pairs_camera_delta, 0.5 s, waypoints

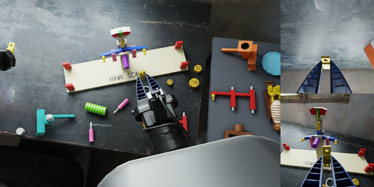R 9 -40 812, -33 -83 46, 94 -33 8, 17. L -397 -116 862, 6 -23 97, -99 -13 3, 17. Camera 869, 0 -29 -96

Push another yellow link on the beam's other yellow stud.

R: position x=+20 y=+4 z=+15 rotation rx=-2.5 ry=+2.4 rz=+7.6 grip=-17 | L: position x=+0 y=+0 z=+0 rotation rx=+0.2 ry=-0.2 rz=-0.3 grip=-17
